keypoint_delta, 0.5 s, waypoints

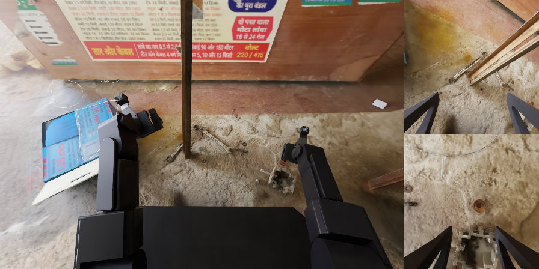R 363 689 301, 12 92 37, 96 -1 -29, 55. L -182 511 329, 18 81 56, 89 -38 26, 88. Base. Camera 826, -1 86 50, 100 1 0

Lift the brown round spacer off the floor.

R511563512503505485492506482 L512497486526491480566521451 B500500500
